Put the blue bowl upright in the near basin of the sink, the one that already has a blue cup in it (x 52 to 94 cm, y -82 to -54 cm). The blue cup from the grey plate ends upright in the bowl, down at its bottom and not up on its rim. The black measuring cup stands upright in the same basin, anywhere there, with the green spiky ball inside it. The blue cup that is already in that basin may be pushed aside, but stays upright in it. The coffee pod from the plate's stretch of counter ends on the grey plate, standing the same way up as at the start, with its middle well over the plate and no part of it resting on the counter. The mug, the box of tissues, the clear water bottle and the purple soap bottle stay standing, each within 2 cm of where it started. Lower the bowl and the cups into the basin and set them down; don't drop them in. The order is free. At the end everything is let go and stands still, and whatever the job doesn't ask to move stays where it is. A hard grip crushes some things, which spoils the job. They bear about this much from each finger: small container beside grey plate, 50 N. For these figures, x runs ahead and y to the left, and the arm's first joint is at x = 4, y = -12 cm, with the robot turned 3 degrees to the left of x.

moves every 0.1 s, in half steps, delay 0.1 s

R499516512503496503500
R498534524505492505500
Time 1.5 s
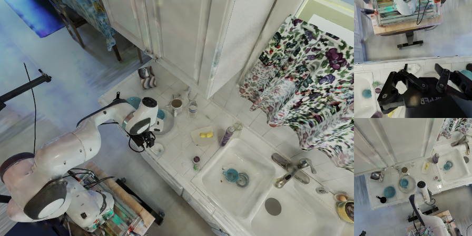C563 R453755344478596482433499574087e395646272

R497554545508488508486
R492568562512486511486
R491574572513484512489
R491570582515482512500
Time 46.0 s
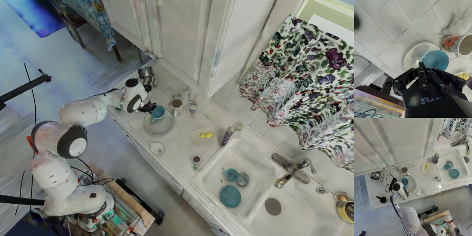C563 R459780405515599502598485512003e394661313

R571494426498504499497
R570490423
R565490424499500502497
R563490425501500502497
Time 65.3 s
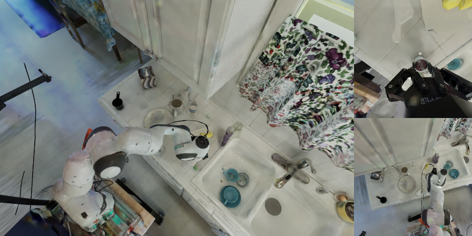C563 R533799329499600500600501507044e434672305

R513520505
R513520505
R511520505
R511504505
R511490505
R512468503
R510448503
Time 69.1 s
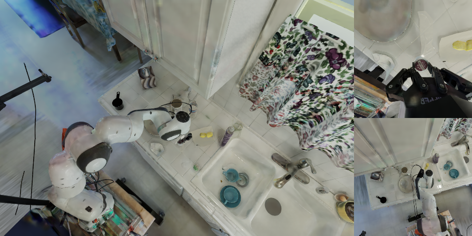C563 R507788358498600498600502508044e418664308

R444496570
R444496572
R444496572
R444496572
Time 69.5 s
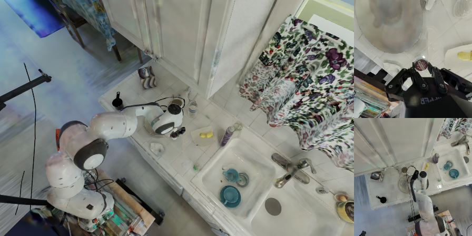C563 R496788370498600498600502508044e413663309

R443496574
R446496573
R445498575
R447500577
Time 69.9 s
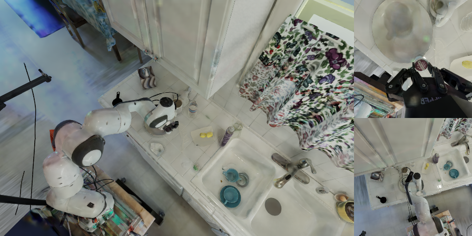C563 R485788380498600498600502508044e409663311

R453500577
R458508574
R468516568
R484518554
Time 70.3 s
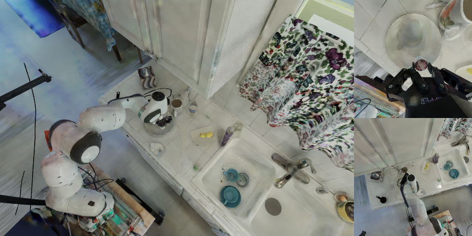C563 R476788388498600499600502508044e406663312

R496530547
R505536543
R508540541
R508538539
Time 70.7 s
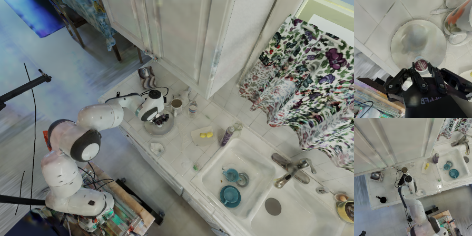C563 R472791391498600498600502508044e405664314

R511536536
R512534534
R514532533
R512532532505502497490
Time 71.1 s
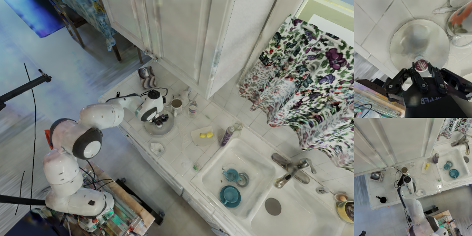C563 R471794392499600498600501509044e405666316

R512534532506502500490
R513530530506502500490
R513526530506502500490
R515520531506502500490
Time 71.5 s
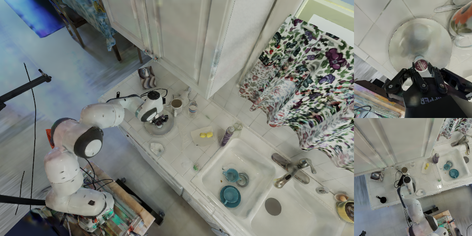C563 R471796392499600497600501509044e405667317

R515516531506502500490
R515514531506502500490
R513516528506502500490
R512516524
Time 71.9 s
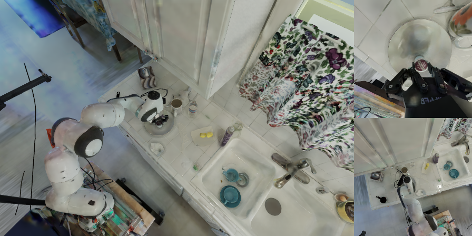C563 R471796394499600498600501508044e405667318

R510514517
R508514508
R505514503
R504514501
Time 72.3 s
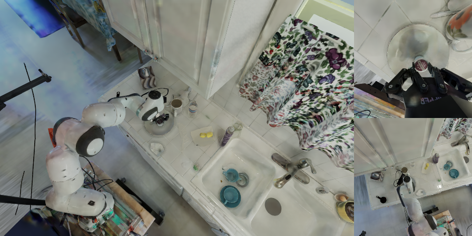C563 R472797396500600500600500507044e406668319

R504514501
R504514501
R504514501500498500525
R504514501500498500526
R504514501500498500526
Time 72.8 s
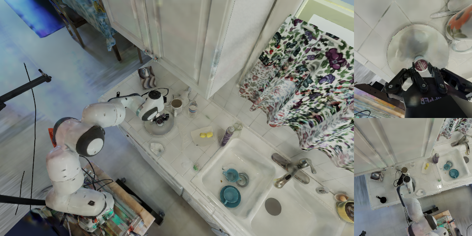C563 R472797396500600500600500507047e406669319

R504512501500498500519
R502504501502498501510
R501496502
R500492500
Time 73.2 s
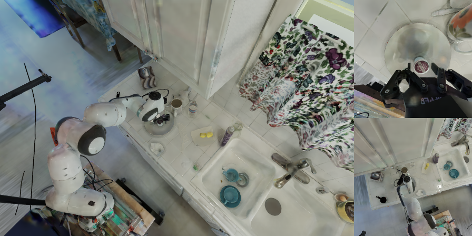C563 R473799396500600500600500507069e407670321

R498490499
R496492499
R495494497
R495494497
